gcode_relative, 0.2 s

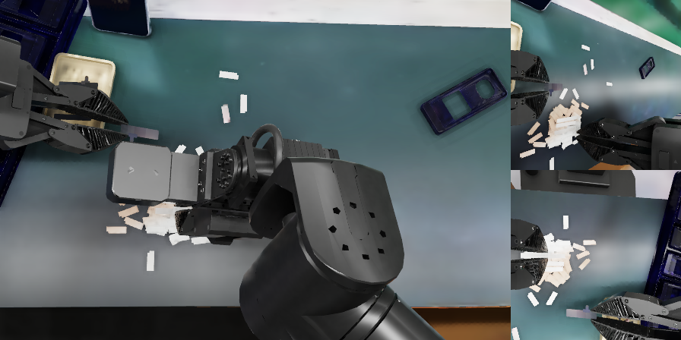R 260 -170 46, 2 37 -93, 100 -4 1, 5. L 348 -95 56, -3 -77 -63, -100 4 0, 9. Camera 156 -209 850, 18 -5 -98, 1 -100 5

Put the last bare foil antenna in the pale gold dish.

T1 G91 G1 X-1.0 Y3.5 Z-1.2 A-2.1 B0.4 C-0.4 S0.0
T2 G91 G1 X7.6 Y7.4 Z0.4 A0.9 B-0.1 C-0.2 S3.7
